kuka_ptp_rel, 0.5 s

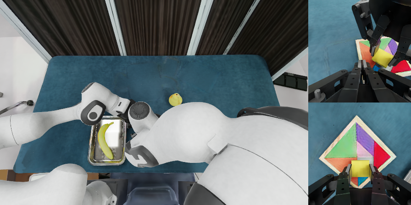R joints 45 12 0 -152 0 164 148, 296 44 40, -1 0 -100, -52 85 0, 32. L joints -98 -81 116 -145 54 136 33, 350 57 42, -27 -69 -67, -93 36 1, 1. Camera 104 -12 877, 40 1 -92, 3 -100 0

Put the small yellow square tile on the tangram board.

R: PTP_REL {A1 0.16, A2 0.80, A3 -0.01, A4 0.05, A5 0.04, A6 0.75, A7 0.10}
R: GRIP(0.0)
L: PTP_REL {A1 -0.63, A2 1.27, A3 0.21, A4 -0.16, A5 -1.39, A6 1.09, A7 0.90}
L: GRIP(0.0)
